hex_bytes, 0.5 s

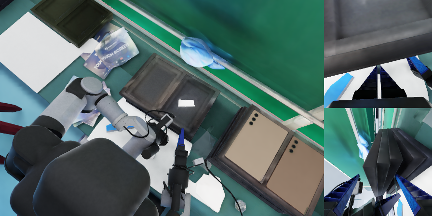R 88 936 167, 18 1 98, 0 100 -1, 103. L 1 1004 186, 33 89 33, 70 0 -71, 9. Camera 1068, 0 96 29, 100 0 0

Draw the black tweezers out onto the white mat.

7FB8067F88008008000007947F979D7A58298ACFFF
